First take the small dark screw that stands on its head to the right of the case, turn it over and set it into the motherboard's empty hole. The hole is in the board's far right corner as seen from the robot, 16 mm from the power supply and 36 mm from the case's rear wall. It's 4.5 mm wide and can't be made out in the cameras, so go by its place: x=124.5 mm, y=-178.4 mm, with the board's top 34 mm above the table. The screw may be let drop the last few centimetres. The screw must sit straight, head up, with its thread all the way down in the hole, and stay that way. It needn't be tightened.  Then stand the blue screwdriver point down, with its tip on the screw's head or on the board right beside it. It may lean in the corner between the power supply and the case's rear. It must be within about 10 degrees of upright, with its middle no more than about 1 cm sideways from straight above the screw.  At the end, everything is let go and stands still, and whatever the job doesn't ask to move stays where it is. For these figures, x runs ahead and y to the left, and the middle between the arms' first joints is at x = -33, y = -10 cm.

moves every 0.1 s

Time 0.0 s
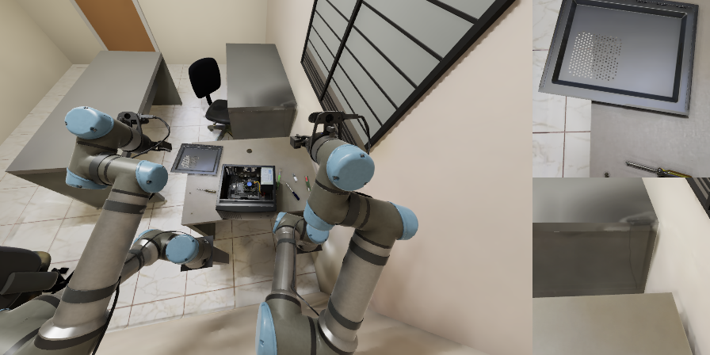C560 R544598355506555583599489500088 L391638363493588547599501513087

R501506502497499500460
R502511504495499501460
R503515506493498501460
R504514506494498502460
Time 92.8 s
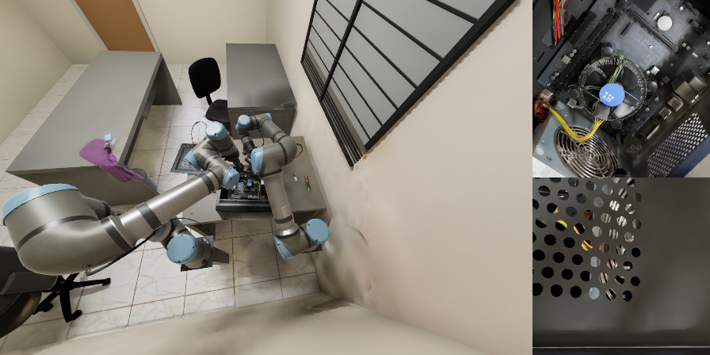C560 R501718395544535417588503548027 L472684376517598514436500577012

hold
hold
hold
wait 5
R500500500500500500505
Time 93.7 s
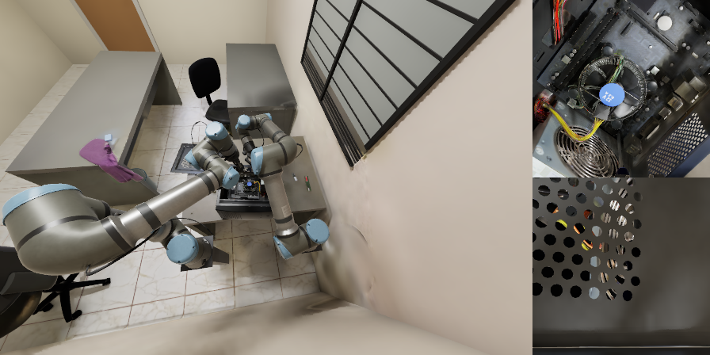C560 R501718395544535417588503548026 L472684376517598514436500577012

R500499500500500500505
R500498500500500500513
R500496500500500500509
R499493502500500500512
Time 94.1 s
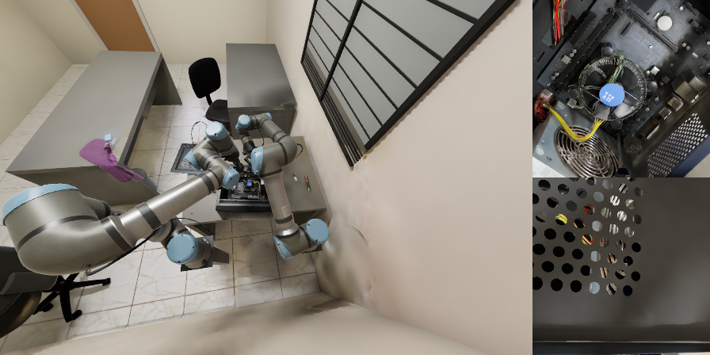C560 R501717395544535417588503548040 L472684376517598514436500577012

R498490504
R495483510
R492478514
R488473521
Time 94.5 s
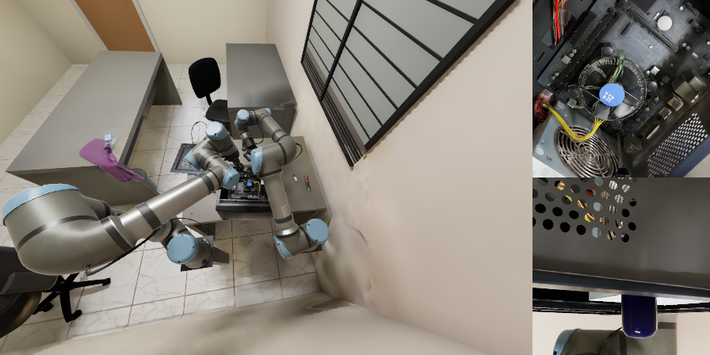C560 R500710399544535417588503548044 L472684376517598514436500577012

R485472525
R490483517
R495495507
R499502499
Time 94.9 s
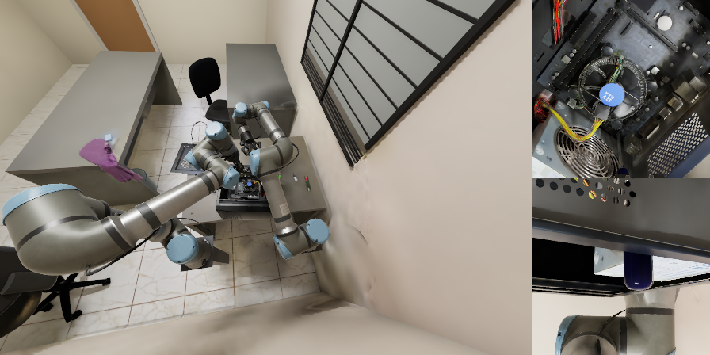C560 R497704405544535417588503548044 L472684376517598514436500577012

hold
hold
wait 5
R503504496504501502493
R505508492507503504493
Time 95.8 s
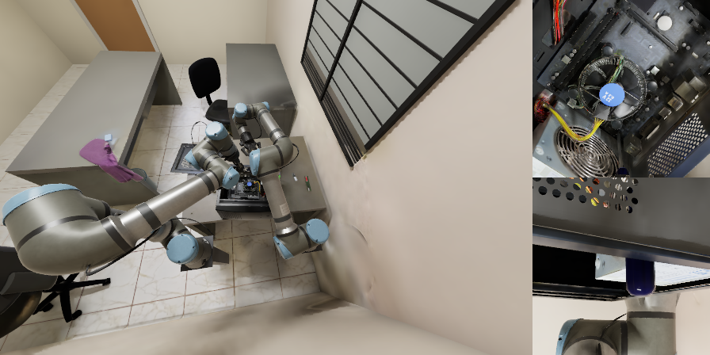C560 R497705404543537418588503547040 L472684376517598514436500577012

R506509490509503505494
R505506493507503505500
R504506493506502504500
R504506494506502504500
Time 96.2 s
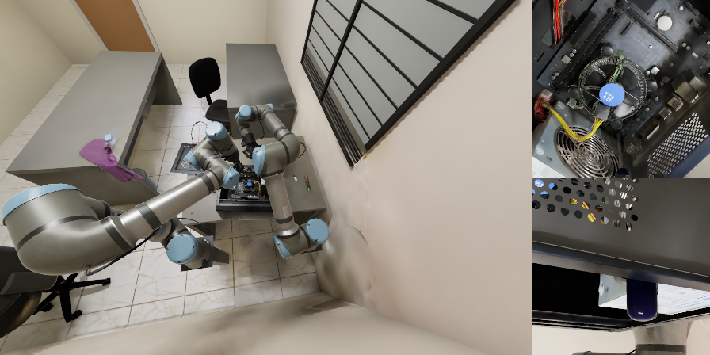C560 R498709401537547420590504544037 L472684376517598514436500577012

R504506493506502503500
R504505494505502503500
R504504495505502503500
R503504496504502503500
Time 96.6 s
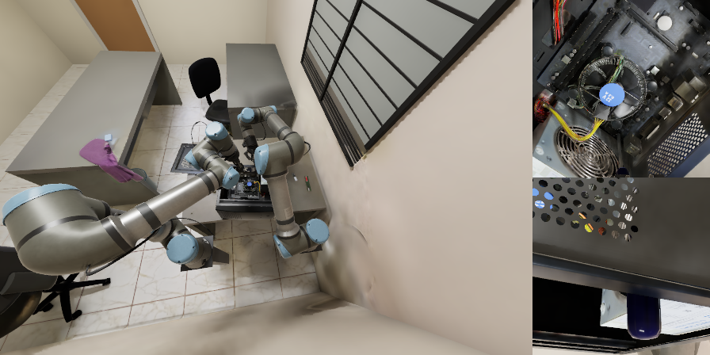C560 R499711399534553422590504542037 L472684376517598514436500577012

R503504497503501502500
R502504497
R502503498
R502503498
